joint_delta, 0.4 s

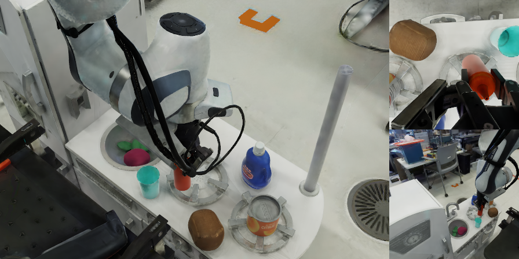R joints 7 65 -2 -102 7 164 -1, 561 45 124, -5 0 -100, 0 100 0, 33. Camera 168 -352 918, 47 43 -77, 67 -74 0

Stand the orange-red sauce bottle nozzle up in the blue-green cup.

R550413498402506503544467
